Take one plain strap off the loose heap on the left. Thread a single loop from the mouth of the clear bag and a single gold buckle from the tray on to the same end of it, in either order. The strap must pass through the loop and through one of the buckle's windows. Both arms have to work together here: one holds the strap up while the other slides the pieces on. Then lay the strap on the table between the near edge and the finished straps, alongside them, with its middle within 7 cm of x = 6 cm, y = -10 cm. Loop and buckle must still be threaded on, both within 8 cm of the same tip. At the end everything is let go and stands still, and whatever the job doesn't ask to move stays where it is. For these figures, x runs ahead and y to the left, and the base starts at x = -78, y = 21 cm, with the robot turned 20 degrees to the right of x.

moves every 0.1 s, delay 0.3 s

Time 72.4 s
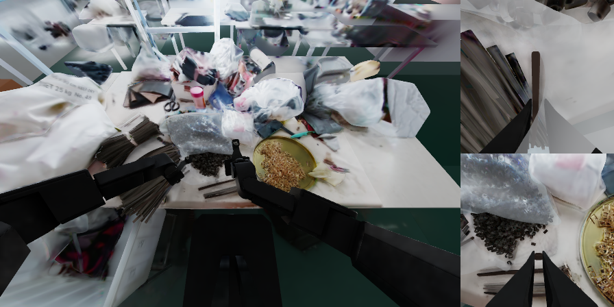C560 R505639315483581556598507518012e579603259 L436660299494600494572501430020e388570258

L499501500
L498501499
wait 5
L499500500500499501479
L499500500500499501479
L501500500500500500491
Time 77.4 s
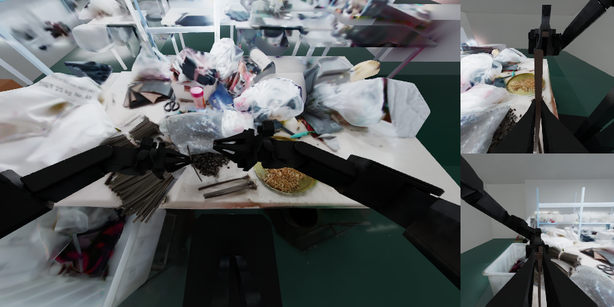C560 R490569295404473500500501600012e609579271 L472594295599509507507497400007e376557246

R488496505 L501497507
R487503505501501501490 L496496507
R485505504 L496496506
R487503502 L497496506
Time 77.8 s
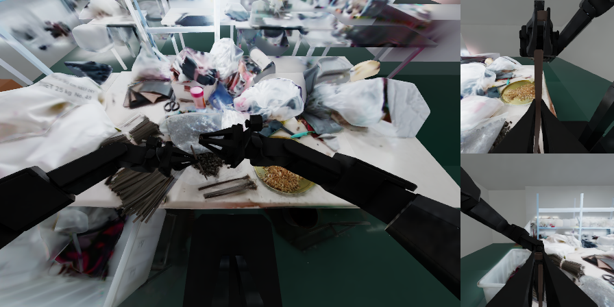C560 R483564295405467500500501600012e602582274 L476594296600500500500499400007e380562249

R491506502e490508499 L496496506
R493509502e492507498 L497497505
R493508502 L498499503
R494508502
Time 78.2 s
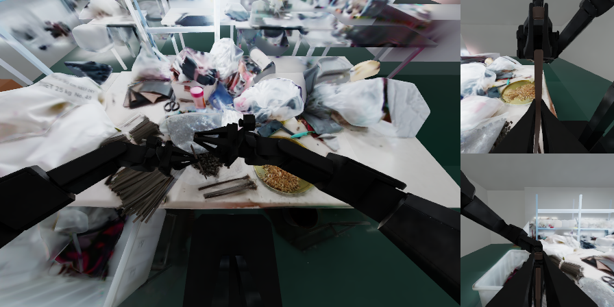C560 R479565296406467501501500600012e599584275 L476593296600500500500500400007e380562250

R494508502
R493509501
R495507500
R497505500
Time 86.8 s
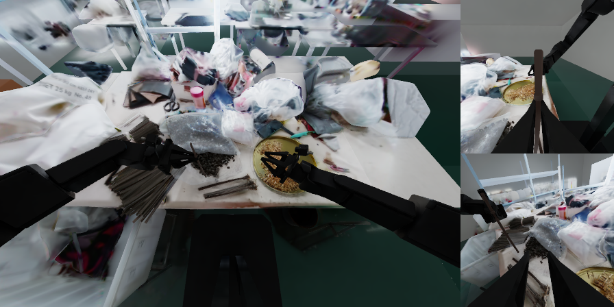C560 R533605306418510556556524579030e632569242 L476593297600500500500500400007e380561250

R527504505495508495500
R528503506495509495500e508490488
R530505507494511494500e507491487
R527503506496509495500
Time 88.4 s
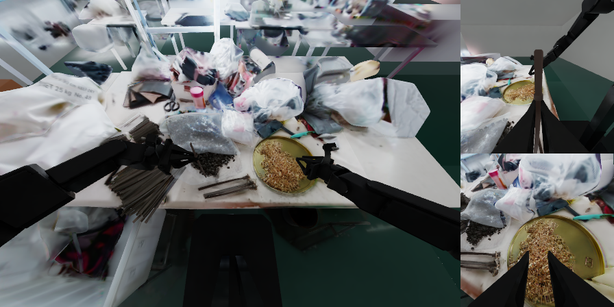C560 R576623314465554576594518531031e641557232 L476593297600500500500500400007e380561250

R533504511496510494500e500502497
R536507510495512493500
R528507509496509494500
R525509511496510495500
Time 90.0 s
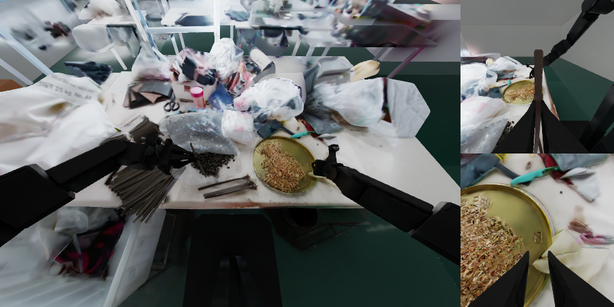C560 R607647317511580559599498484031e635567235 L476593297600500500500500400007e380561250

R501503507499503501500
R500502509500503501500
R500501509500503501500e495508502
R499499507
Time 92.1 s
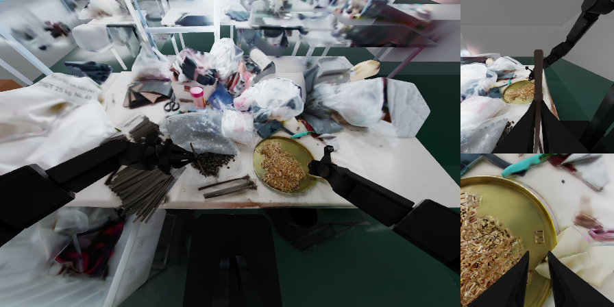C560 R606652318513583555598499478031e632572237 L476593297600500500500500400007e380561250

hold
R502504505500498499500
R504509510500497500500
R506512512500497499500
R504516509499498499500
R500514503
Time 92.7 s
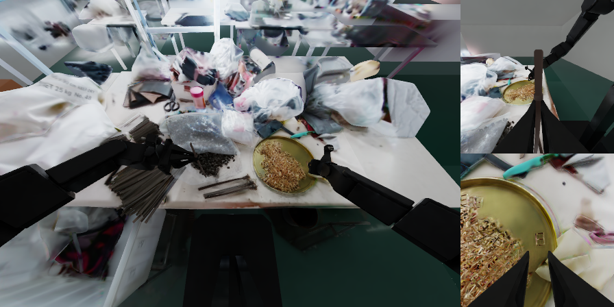C560 R607652320512582556598500480031e631572238 L476593297600500500500500400007e380561250

R499512502499498500500
R499511503499497500500
R500511503
R498509501
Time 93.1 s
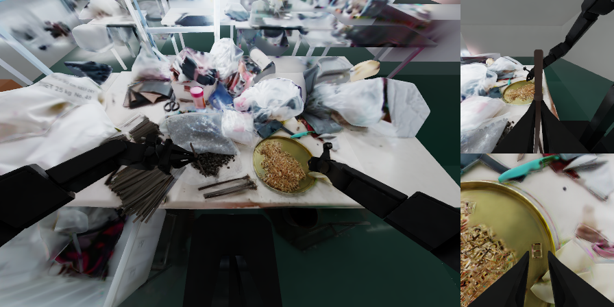C560 R609655324511582556598500482031e630573241 L476593297600500500500500400007e380561250

R496510498
R496511498
R496512498
R495512498
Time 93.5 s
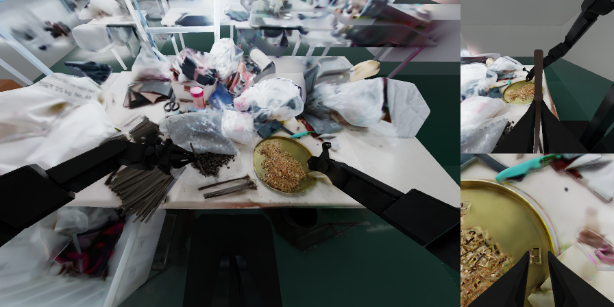C560 R610658326510582556598499483031e629574242 L476593297600500500500500400007e380561250

R495509497
R495506497
R495505497
R495505497
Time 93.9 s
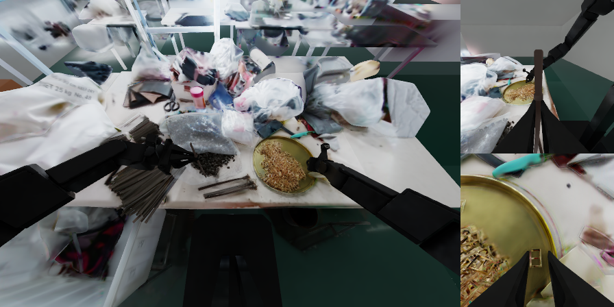C560 R610660326510582556598499483031e628575242 L476593297600500500500500400007e380561250

R495505497
R496505497
R496505497
R496504497
R497504497
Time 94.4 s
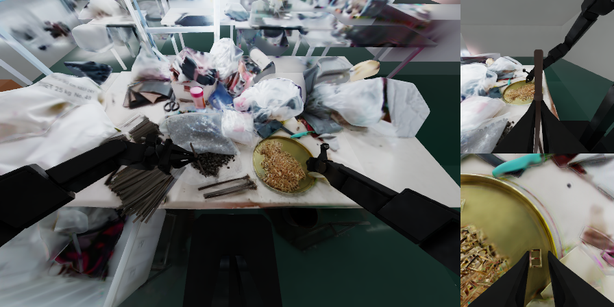C560 R610660326511582557599499483031e628575243 L476593297600500500500500400007e380561250

R497504496
R498504496
R498504496
R498503498
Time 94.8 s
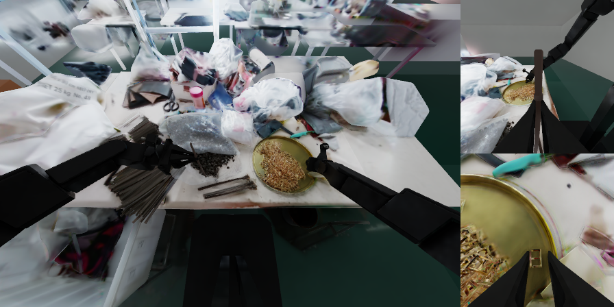C560 R610660327510582557599499483031e628575243 L476593297600500500500500400007e380561250

R498503498
R498503497
R498504497
R498503498
R498503497
R498504497
R498503497
R498503497
R498503497499499500495
R498503498499499500495
R499503497499499500490
R500503497499500500490
R502503497499500500490
R503502498499501499491
R504502497499501499495
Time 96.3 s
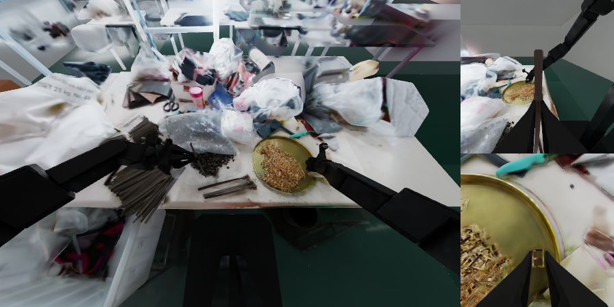C560 R608660327509581557599500485020e628575243 L476593297600500500500500400007e380561250

R503502497499501500495
R503502497499500500495
R503502498500500499505
R504502497
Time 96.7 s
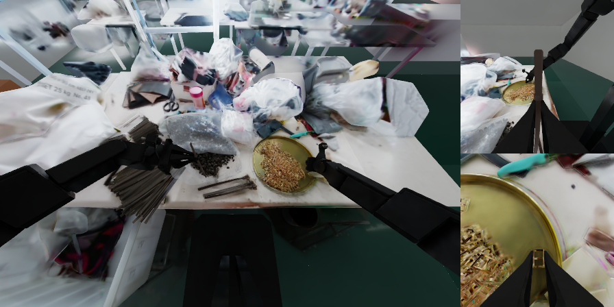C560 R608660327509581557599500485018e628575243 L476593297600500500500500400007e380561250

R504502497
R504502497
R504502497
R504502497
R504502497
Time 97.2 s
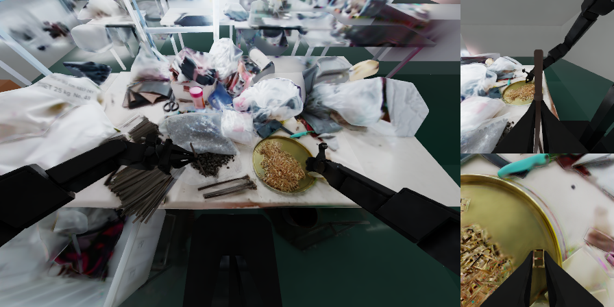C560 R608660327509581558599500485018e628575243 L476593297600500500500500400007e380561250

R504502497
R504502497
R504502497
R504502497
R504502497
R503490498
R502478499
R494466499500498500500
R489457501502495501500
R474454497503488501500
R460453493504483501500
R451454489504481502500
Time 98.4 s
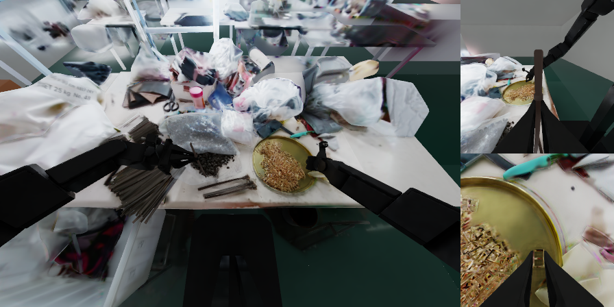C560 R606655326508583555599499486018e630573243 L476593297600500500500500400007e380561250

R450455488503481502500
R452454488503481502500e508487496
R452453489504481502500e507489498
R452451491505481503500
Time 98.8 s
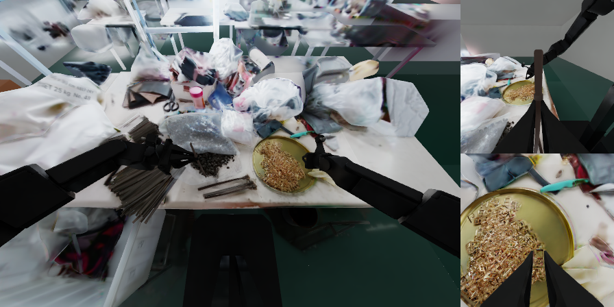C560 R590641322496582557600501507018e634567242 L476593297600500500500500400007e380561250

R454450491505481502500
R456449493505482501500
R453450492505481502500
R452451491505481503500
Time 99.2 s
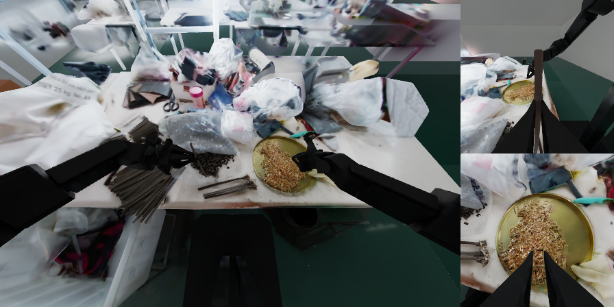C560 R571628316479581554595503532018e635564242 L476593297600500500500500400007e380561250

R452451491505482502500
R449452490505481503500e489508518
R447451489505480504500e486510521
R452452490505482504500
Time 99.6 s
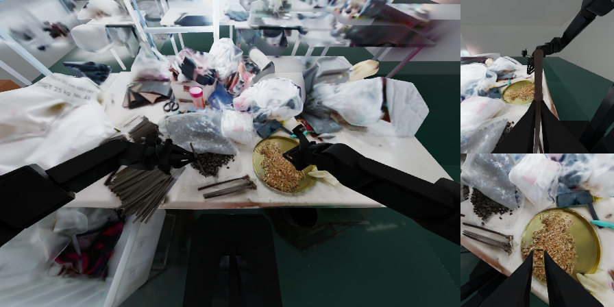C560 R554613312466581548584503555018e634563248 L476593297600500500500500400007e380561250

R454448494507483504500
R453450491506482503500
R450454486504481504500
R451453487504481504500
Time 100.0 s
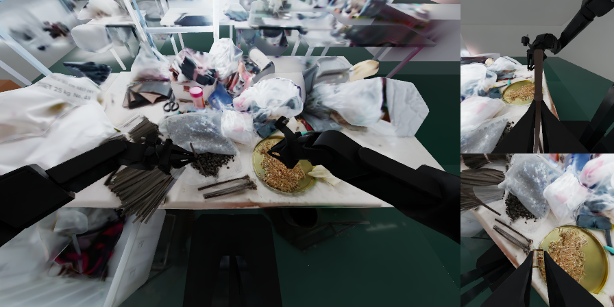C560 R534598308453579540567503575018e628567258 L476593297600500500500500400007e380561250

R453455487504481503500
R454455488505482503500
R454457488504482503500
R460466491503485503500
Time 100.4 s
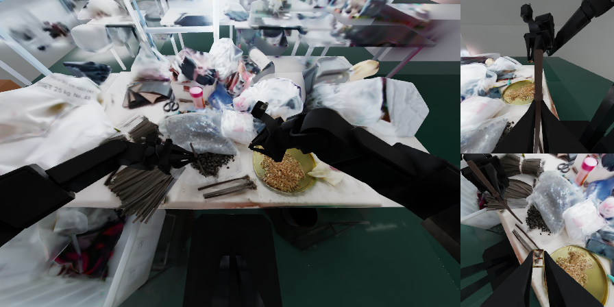C560 R515583303442576527545503589018e616569274 L476593297600500500500500400007e380561250

R467474497503489502500e473473536
R472482498501490500500e479469532
R486487502503494499500
R480491503501495501500
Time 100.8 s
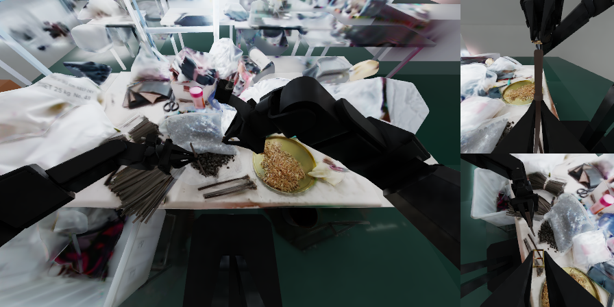C560 R496569297433573514522501598018e600566290 L476593297600500500500500400007e380561250

R473495500500493500500e478483518
R469493501499493500500e474479521
R476494505502495500500
R481500505500497501500
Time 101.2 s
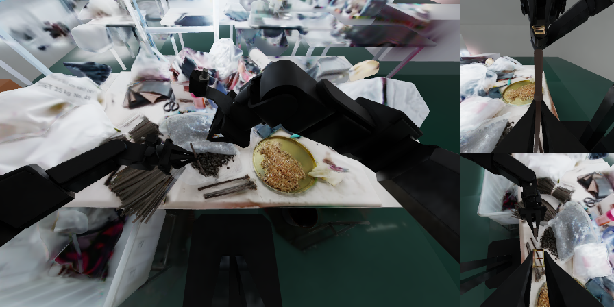C560 R486565296432573507511500599018e593559299 L476593297600500500500500400007e380561250

R484504503499497500500
R487501504e491490507
R494499505e497488506
R499501504
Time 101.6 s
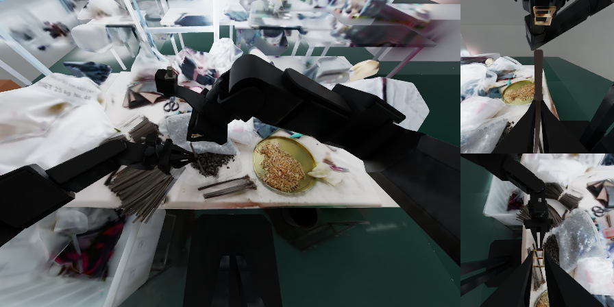C560 R476565296432573501502500600018e583554305 L476593297600500500500500400007e380561250

R500503503
R499505502
R499505502
R499505502
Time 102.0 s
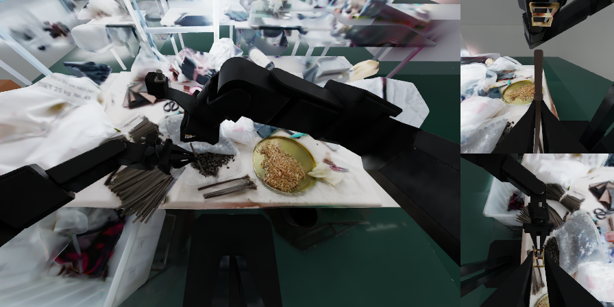C560 R472566296432574500500500600018e580552306 L476593297600500500500500400007e380561250

R500506501
R500506501
R501504500
R502501500
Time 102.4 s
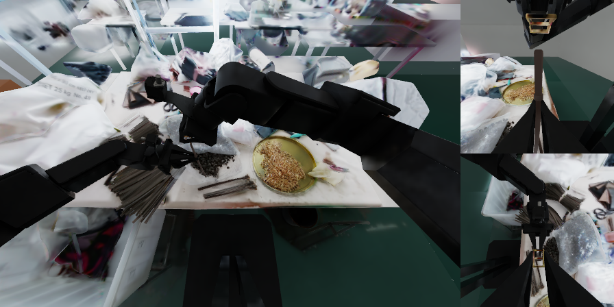C560 R471568297432574501501499600018e579552307 L476593297600500500500500400007e380561250

R502500500
R502500500
R502500500
R502499500
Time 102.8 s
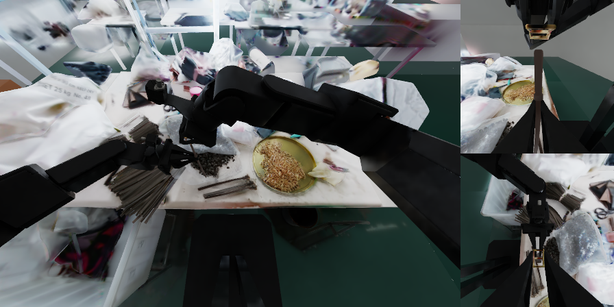C560 R471569297433574501501499600018e579553306 L476593297600500500500500400007e380561250

R502498501
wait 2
R502502501
R502506501
R503509502
R504511502
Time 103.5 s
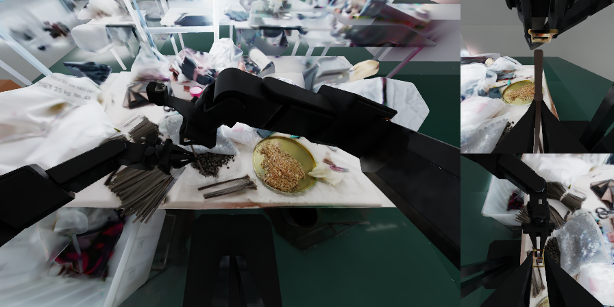C560 R471570297432573500501500600018e579554306 L476593297600500500500500400007e380561250

R503511502
R503513502
R502515502
R502517503
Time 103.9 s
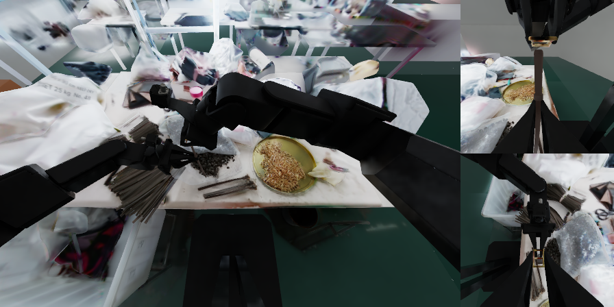C560 R471571297431572501501499600018e580555305 L476593297600500500500500400007e380561250

R503521502
R503525501498500497500
R504526501498500496500 L502497499
R504527501498501496500 L503495499
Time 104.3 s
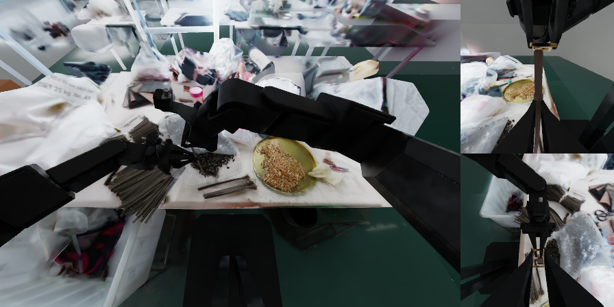C560 R470573297429571502500498600018e581557304 L476594298600502501501499400007e380561250

R504528501497501495500 L504494498
R506527501497501494500 L504494498
R506528501497501494500 L503494499
R503514502 L498506502
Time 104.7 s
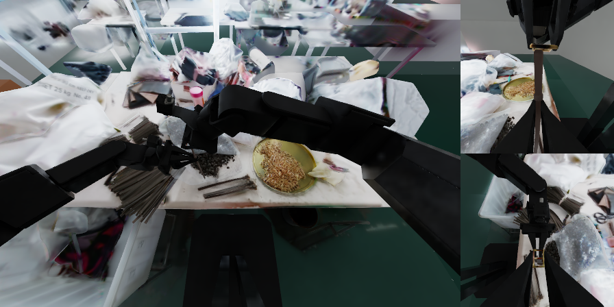C560 R470575297428569502499496600018e581558304 L475595298600503501501499400008e380561250

R502512504 L497507503
R503513502 L498505502
R503511502 L498504502
R503507503 L499503501
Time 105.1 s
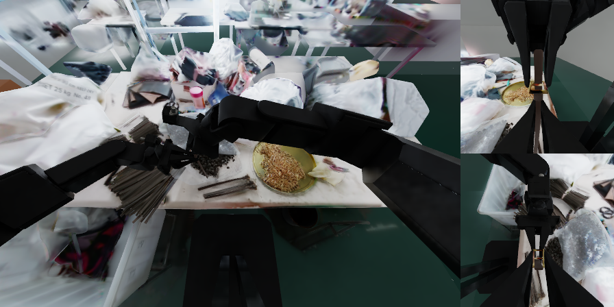C560 R471582297431572500499499600018e581560303 L476592297600500499499500400008e380561250

R503506503 L499502501
R503505503e501504498
R503505503
R501504502
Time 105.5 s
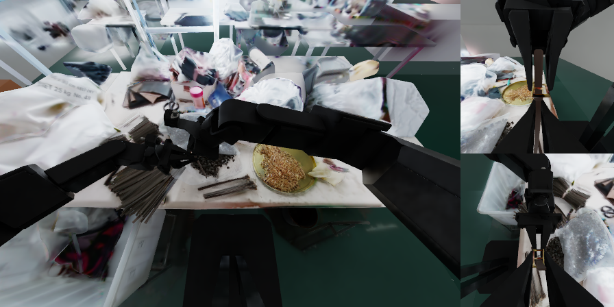C560 R471583296431572500499499600018e581561302 L476592297600500500500500400008e380561250

R501501502
hold
hold
hold
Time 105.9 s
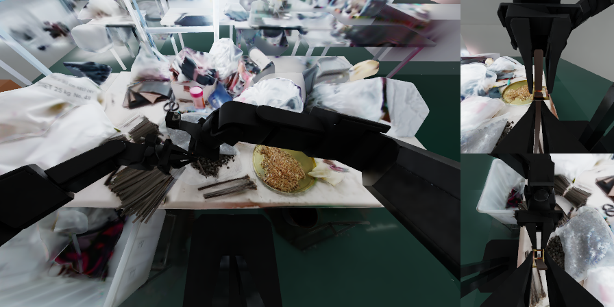C560 R471585297432573500500500600018e582562302 L476593297600500500500500400008e380561250

hold
hold
R500499501500501500517
R500499501500501500517
R499499499500500501512
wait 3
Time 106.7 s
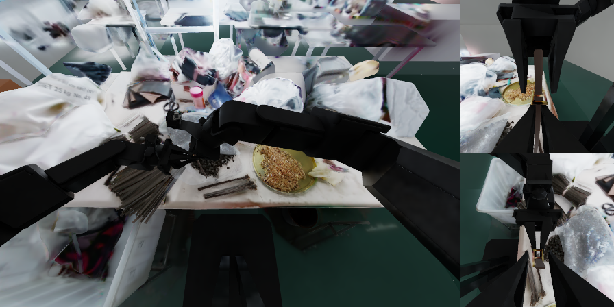C560 R471585297432573500500500600033e582562302 L476593297600500500500500400008e380561250

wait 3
R515499500
R529497500
R540497500
R538495497
R536496495
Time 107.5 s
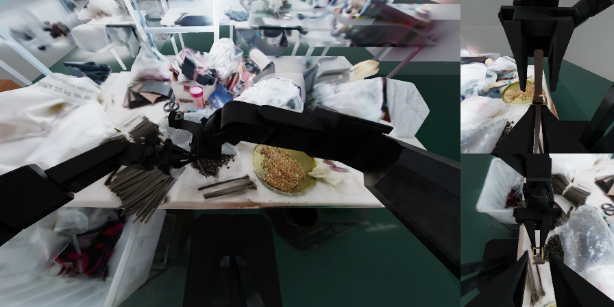C560 R474585298432573501500499600034e585561300 L476593297600500500500500400008e380561250

R537497496499500500500
R526499497
R525500497500502501500e525501482 L500503490500499505493
R529500497500502501500e529501477 L499505480500498510493
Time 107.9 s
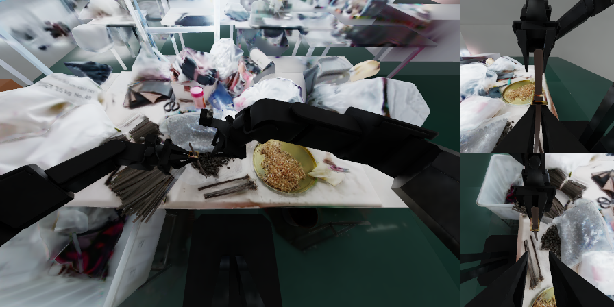C560 R490584298432574502501499600034e600558295 L476593297600500500500500400008e379561250

R536502496499503501500 L499501467499500511493
R539503501500505500500 L499505461498501512493
R537502499500504500500 L502504462498501512493
R536503498500503501500 L502503463497501511493
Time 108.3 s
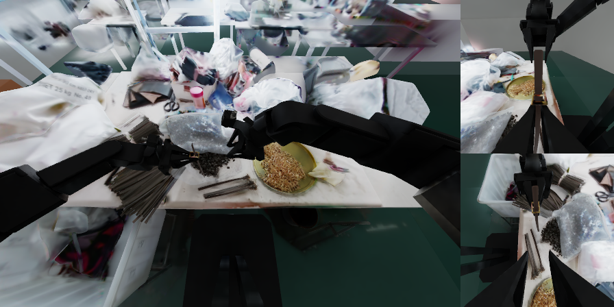C560 R502585298432573503504499600034e612557287 L475594296599511505504502400008e378558248

R536503499499503501500 L504503465497501511493
R537504499499504500500 L506504468497501512493
R536503500499504500500 L508503469498501511493
R536504500500504500500 L517506473498501510493
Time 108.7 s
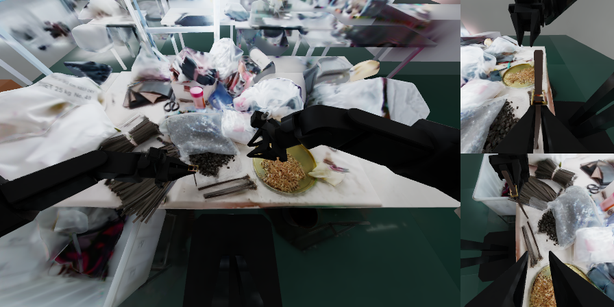C560 R517586299432572508510498600034e625552276 L475597287595530507506502400008e374552243

R537504502500505500500 L525510476497502509493
R538505502499505499500 L532509480497503506493
R539506504499505499500 L539507485497503505493
R539507506499506500500e515485471 L539507490498502505493
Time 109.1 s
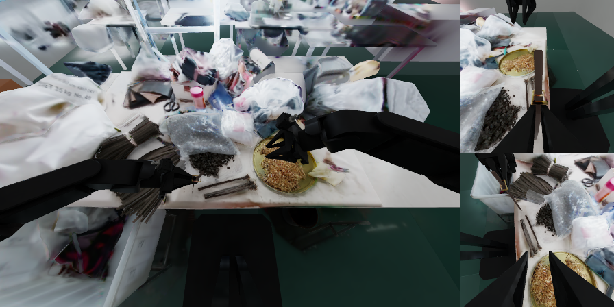C560 R531587299431572511514499599034e635545264 L477601280587549509508503400008e373551242

R540508506499506499500e513485472 L538505495500502504493
R540507506500506499500 L538506495499502506493
R540506507500506499500 L537508495499503508493
R541507506499506499500 L538506496500503507493
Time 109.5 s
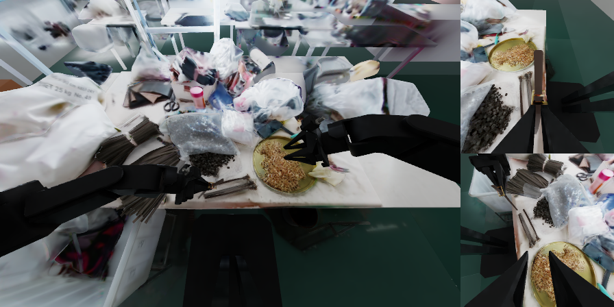C560 R545589299431571514519500598034e642538253 L488607277580560507508500400008e380563247

R541507506500506499500 L536509497500502508493e538536517
R542507506500506499500 L535512496499502509493e540534515
R542507505499506499500 L535514497499501508493
R542507506499506499500 L531519497499501509493
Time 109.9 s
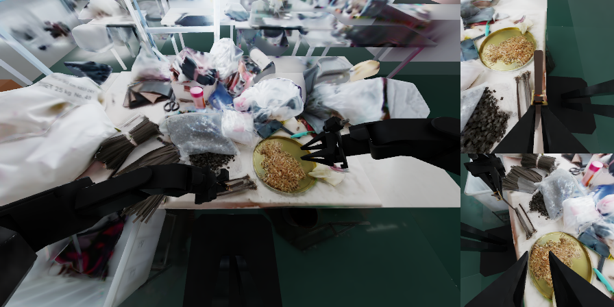C560 R559590300431570518525500597034e645530244 L501612277570571505507501400008e392576255

R542507506500506499500 L528521499499501510493
R542507506500506499500 L528522499499501511493
R527505504499504498500 L529525500499501511493
R513503504499503498500 L529527499499501511493
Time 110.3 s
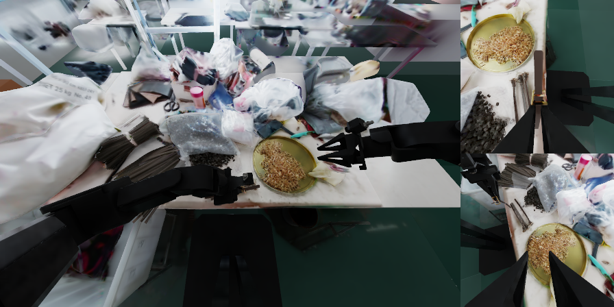C560 R571592301432570521529500596034e647524238 L511617277561579504506501400008e405586260

L524526499499501511493
L522527499499501511493
L520530501499500512493
L519529500499500511493
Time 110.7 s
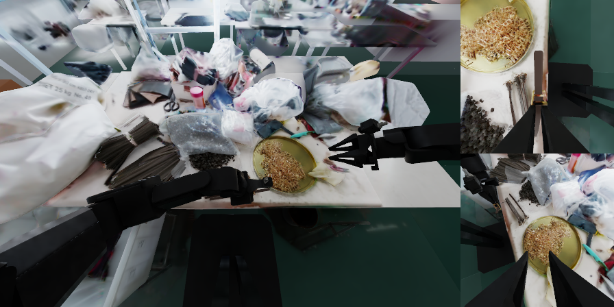C560 R582594302434571524534500594034e648521235 L521628277545589503506501400008e422593266

L517531499499501512493e534501515
L515534499499501514493e535499516
L513529501500501512493
L510527498499500510493
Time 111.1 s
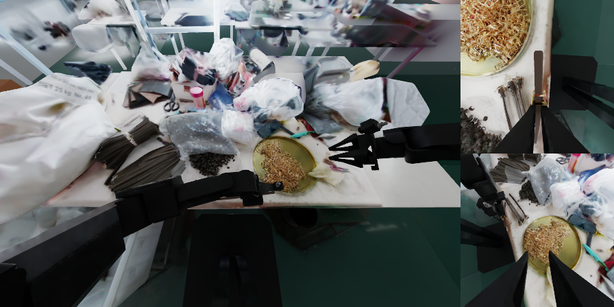C560 R582594302434571524534500594034e648521235 L528639278530595502506500400008e435597269

L505526497499501511493
L503525497499501510493e523497509
L505514498500500506493e516494511
L502510500
